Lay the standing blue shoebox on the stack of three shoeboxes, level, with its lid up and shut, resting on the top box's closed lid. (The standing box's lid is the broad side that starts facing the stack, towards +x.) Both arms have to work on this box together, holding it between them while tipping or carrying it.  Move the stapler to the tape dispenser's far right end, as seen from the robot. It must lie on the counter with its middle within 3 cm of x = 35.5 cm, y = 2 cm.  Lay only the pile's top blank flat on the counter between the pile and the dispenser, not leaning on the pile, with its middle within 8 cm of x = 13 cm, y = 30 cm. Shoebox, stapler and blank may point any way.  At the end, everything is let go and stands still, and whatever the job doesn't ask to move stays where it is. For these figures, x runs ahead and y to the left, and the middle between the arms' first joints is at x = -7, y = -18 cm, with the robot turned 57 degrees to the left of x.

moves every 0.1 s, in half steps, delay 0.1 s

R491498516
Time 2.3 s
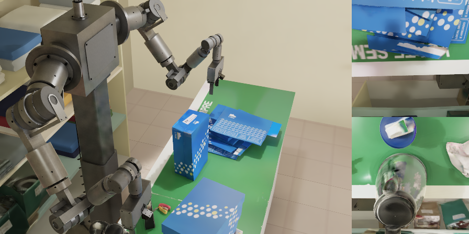C534 R468802516500600501466501406096e415785527 L557801765498600500463499407096e511786787

R483496530
R477496566
R474498597
R486508620501500502494
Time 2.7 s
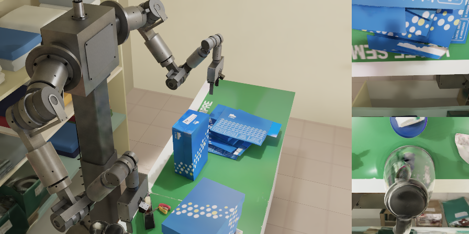C534 R464801526500600500466501406096e415787533 L557801765498600500463499407096e511786787

R497516633501500504494e508516574
R511524636502500506492e507512578
R521532633502502506494
R531540631501500504492
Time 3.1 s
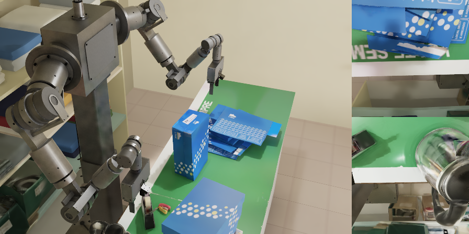C534 R465806554497600501464500407087e415790549 L557801765498600500463499407096e511786787

R536548627501500504493
R538556622504500505492
R541562617504500505494
R545572607501502504493
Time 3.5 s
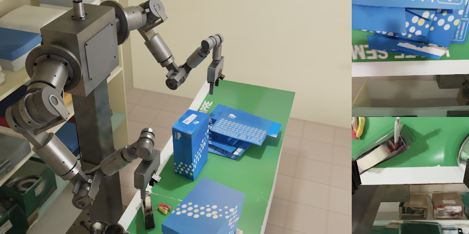C534 R473817580494600503464500407077e416790569 L557801765498600500463499407096e511786787

R547582600501500504494
R547592589501500504495
R548600578
R541600555
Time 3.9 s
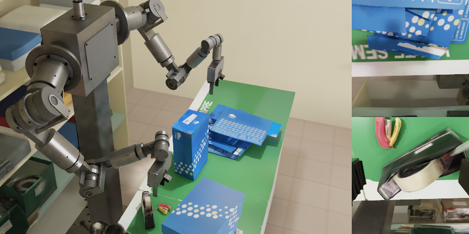C534 R486839602492600503463500407069e417788582 L557801765498600500463499407096e511786787

R535596538
R523570522
R512544509
R505520502
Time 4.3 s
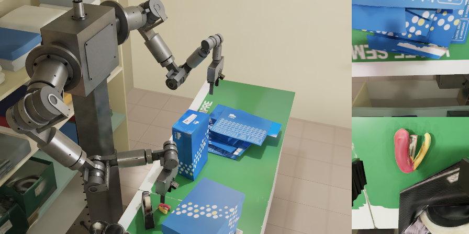C534 R491854607492600503463500407069e419786585 L557801765498600500463499407096e511786787

hold
hold
hold
R500508500
R496516501
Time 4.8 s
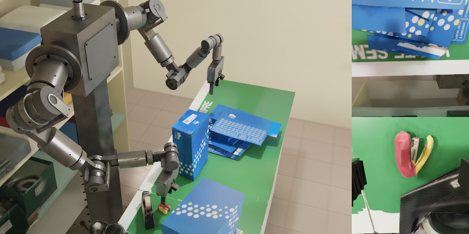C534 R491856607492600503463500407069e420786584 L557801765498600500463499407096e511786787

R491532503
R487546505
R485552505
R485554505
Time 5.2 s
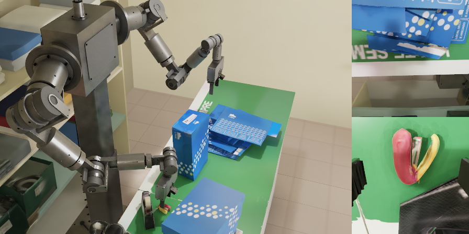C534 R489863608492600503463500407069e418787584 L557801765498600500463499407096e511786787

R490544502
R494534500
R496524501
R496518501
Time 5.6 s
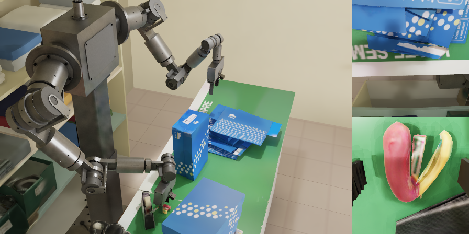C534 R487872609492600503463500407069e417787584 L557801765498600500463499407096e511786787

R498510501501500502495
R499502498501500502495
R501500497500500500491
R500500500500500500491
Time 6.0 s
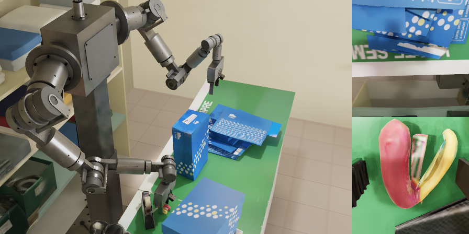C534 R487874609491600504463500407063e417787584 L557801765498600500463499407096e511786787

R500500500500500500491
R500500500500500500491
R500500500500500500491
R500500500500500500491
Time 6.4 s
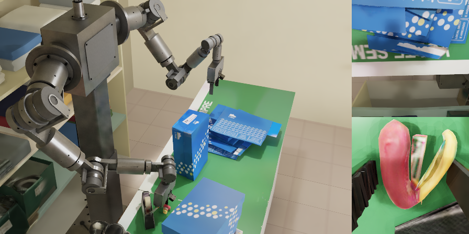C534 R487874609491600504463500407050e417787584 L557801765498600500463499407096e511786787

R500500500500500500491
R500500500500500500491
R500500500500500500491
R500500500500500500491
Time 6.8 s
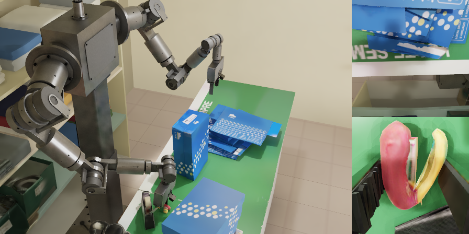C534 R487874609491600504463500407038e417787584 L557801765498600500463499407096e511786787

R500500500500500500491
R500500500500500500491
R500500500500500500495
R500500500500500500495
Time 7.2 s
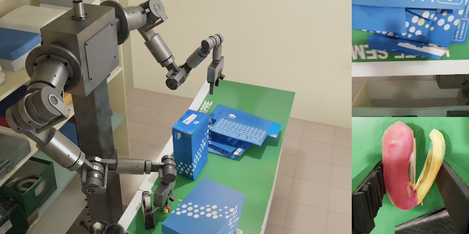C534 R487874609491600504463500407036e417787584 L557801765498600500463499407096e511786787

R500500500500500500495
R500500500500500500505
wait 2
R503492497
R508486493
R513482484500486500500
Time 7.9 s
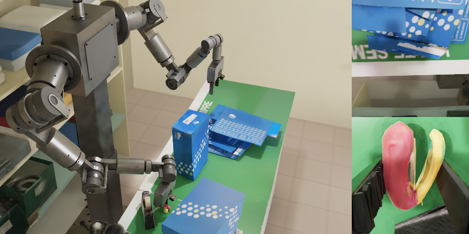C534 R488873608491600504463500407036e418787583 L557801765498600500463499407096e511786787

R513478478500474500500
R512480470500466500500
R511484466500458500500
R509490465499456498500
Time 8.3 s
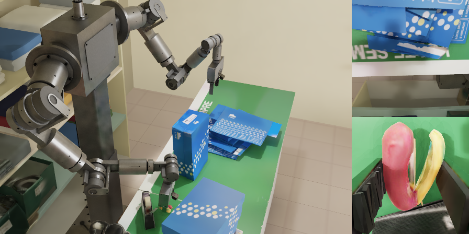C534 R490868603490599502484500401036e420787580 L557801765498600500463499407096e511786787

R507494466499458498500
R504498464498458501500
R503500461498458501500
R498506454500464500500
